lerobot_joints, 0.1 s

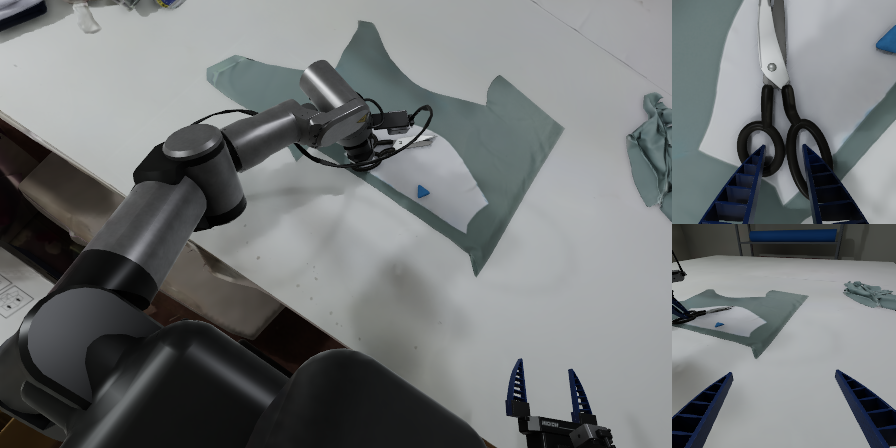R joints 31 -39 -31 -106 57 -45 9, 342 -413 153, 89 37 -26, 38 -92 0, 102. L joints -66 27 -37 -42 -117 -61 -62, 581 102 17, 32 -33 -89, -71 -71 0, 37. Camera 113 88 877, 31 -3 -95, 54 -82 20
{"right_j1.pos": 31.1, "right_j2.pos": -39.0, "right_j3.pos": -31.0, "right_j4.pos": -106.3, "right_j5.pos": 56.5, "right_j6.pos": -45.1, "right_j7.pos": 9.5, "right_grip.pos": 100, "left_j1.pos": -65.7, "left_j2.pos": 26.6, "left_j3.pos": -37.4, "left_j4.pos": -42.4, "left_j5.pos": -117.0, "left_j6.pos": -61.1, "left_j7.pos": -61.5, "left_grip.pos": 36}

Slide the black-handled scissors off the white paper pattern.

{"right_j1.pos": 31.1, "right_j2.pos": -39.0, "right_j3.pos": -31.0, "right_j4.pos": -106.3, "right_j5.pos": 56.5, "right_j6.pos": -45.1, "right_j7.pos": 9.5, "right_grip.pos": 100, "left_j1.pos": -65.7, "left_j2.pos": 26.3, "left_j3.pos": -37.5, "left_j4.pos": -41.7, "left_j5.pos": -117.0, "left_j6.pos": -60.9, "left_j7.pos": -61.2, "left_grip.pos": 36}
